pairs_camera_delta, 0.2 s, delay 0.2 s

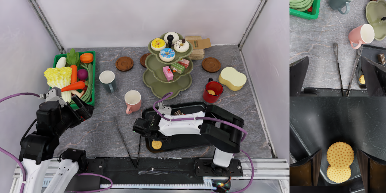R 74 183 953, 19 2 98, 96 19 -19, 64. L -255 62 798, 12 -44 89, 85 -42 -32, 92. Camera 940, -5 -50 -86

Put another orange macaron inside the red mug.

R: position x=-1 y=+2 z=+4 rotation rx=-0.2 ry=-0.4 rz=+0.2 grip=+1 | L: position x=+0 y=+0 z=+0
